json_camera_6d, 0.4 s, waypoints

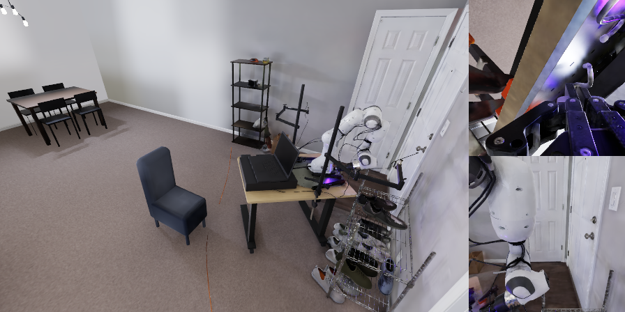R 941 125 2052, -80 20 57, -60 -35 -72, 6. Camera 1211, 0 -85 -52
{"arm": {"position": [0.941, 0.125, 2.052], "rotation": [-0.050, 0.916, -0.399, -0.601, -0.346, -0.720], "gripper": 0.006}}

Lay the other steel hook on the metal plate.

{"arm": {"position": [0.939, 0.126, 2.053], "rotation": [-0.048, 0.916, -0.398, -0.599, -0.345, -0.722], "gripper": 0.000}}
